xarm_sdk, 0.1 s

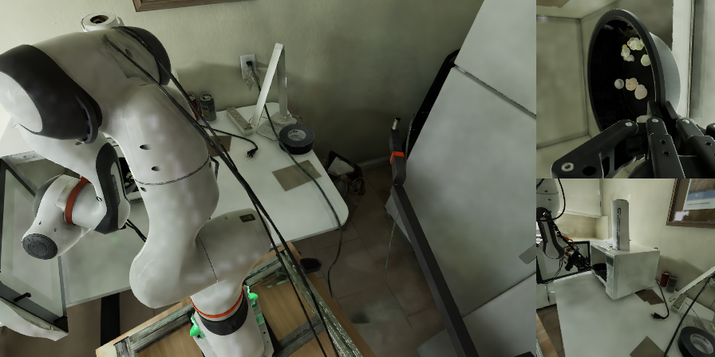R 496 180 135, 79 -32 -53, -50 18 -85, 8. Camera -275 27 862, 58 -34 -74, -51 -86 0
arm.set_servo_cartesian([495.9, 179.8, 134.7, -122.0, -0.7, -111.4])
arm.set_gripper_position(80)

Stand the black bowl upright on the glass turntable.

arm.set_servo_cartesian([541.2, 186.4, 129.1, -122.2, -0.3, -110.3])
arm.set_gripper_position(1)
